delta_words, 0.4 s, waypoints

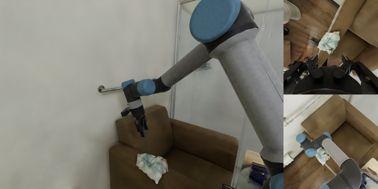R 24 384 700, 33 94 -9, 20 2 98, 85. Camera 448, 0 23 97, 100 -2 0

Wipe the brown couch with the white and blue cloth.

done
